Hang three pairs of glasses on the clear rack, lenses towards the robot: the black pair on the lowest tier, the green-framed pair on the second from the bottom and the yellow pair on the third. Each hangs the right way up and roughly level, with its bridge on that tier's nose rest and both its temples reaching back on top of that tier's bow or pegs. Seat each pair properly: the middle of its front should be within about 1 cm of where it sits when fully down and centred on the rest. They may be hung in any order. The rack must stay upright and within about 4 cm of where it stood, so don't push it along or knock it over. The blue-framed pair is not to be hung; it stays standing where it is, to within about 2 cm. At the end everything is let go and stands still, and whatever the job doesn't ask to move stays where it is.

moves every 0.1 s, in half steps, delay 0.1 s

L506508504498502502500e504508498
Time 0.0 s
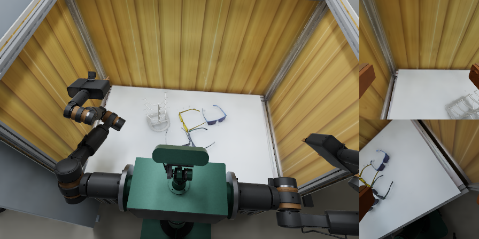C558 R629680332504584554576533444072e678661254 L411679418506538592600500494072e410719390

L523528511494510506500e514528493
L545560517487520515500e525554482
L567590520481528521500e534578472
L587618518478536526500e543598455
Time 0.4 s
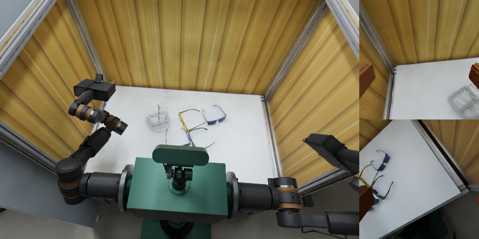C558 R629680332504584554576533444072e678661254 L418689421511546588598510483072e413728386

L603644509476544526500e550614439
L616662492474552524500e555620420
L624672472471558520500e558616404
L629676451473560516500e559610388
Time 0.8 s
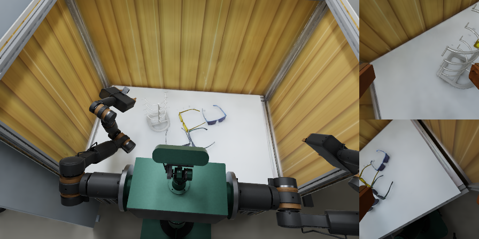C558 R629680332504584554576533444072e678661254 L441721421528565570580524445072e423751372

L632668431475560510500e558600376
L632658411476560502500e557584368
L624636400480554493500e553568364
L613614392481548489500e549550368
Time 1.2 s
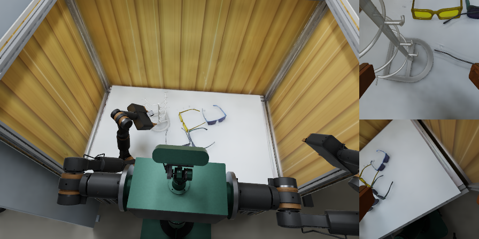C558 R629680332504584554576533444072e678661254 L470757405549578539543517411072e435770347

L601590395485542487500e544532381
L588568406487534485500e539520393
L569548423491526485500e532510414
L550530443493516486500e524504436
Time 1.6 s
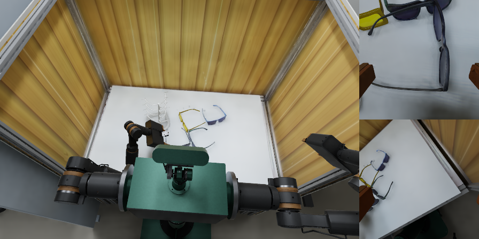C558 R629680332504584554576533444072e678661254 L490775383564575513513505401072e443778323

L528514468493508492500e514500463
L509502491e507498489
L502496502
L500496504
